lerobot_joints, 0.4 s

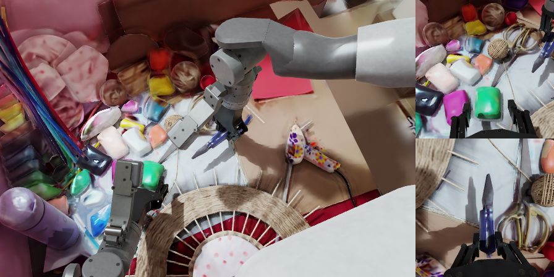R joints 80 26 -101 -82 9 33 66, 423 -73 54, -2 6 -100, 93 37 0, 23. L joints 23 22 12 -124 -10 40 -10, 381 117 56, 72 -40 -57, -49 -87 0, 58. Camera 116 85 832, 36 -14 -92, -36 -93 0
{"right_j1.pos": 80.0, "right_j2.pos": 26.4, "right_j3.pos": -101.4, "right_j4.pos": -82.2, "right_j5.pos": 8.9, "right_j6.pos": 33.3, "right_j7.pos": 66.4, "right_grip.pos": 32, "left_j1.pos": 23.2, "left_j2.pos": 22.2, "left_j3.pos": 11.9, "left_j4.pos": -124.3, "left_j5.pos": -9.7, "left_j6.pos": 40.4, "left_j7.pos": -10.2, "left_grip.pos": 81}

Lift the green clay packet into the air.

{"right_j1.pos": 83.8, "right_j2.pos": 33.3, "right_j3.pos": -107.2, "right_j4.pos": -83.8, "right_j5.pos": 10.9, "right_j6.pos": 24.5, "right_j7.pos": 64.2, "right_grip.pos": 0, "left_j1.pos": 21.6, "left_j2.pos": 21.4, "left_j3.pos": 14.5, "left_j4.pos": -116.1, "left_j5.pos": -8.3, "left_j6.pos": 33.9, "left_j7.pos": -10.3, "left_grip.pos": 79}
